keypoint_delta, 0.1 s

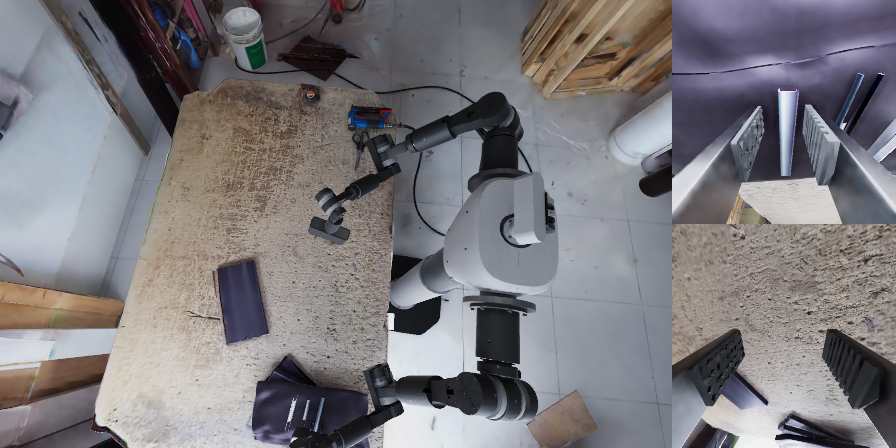R -43 1271 345, -19 98 -2, 93 18 -32, 62. L -65 1345 -335, 4 98 17, -97 0 24, 31. Camera 1436, 0 95 31, 100 0 0

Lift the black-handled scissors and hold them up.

R501503500496500502505501499 L499490500493500502507500499
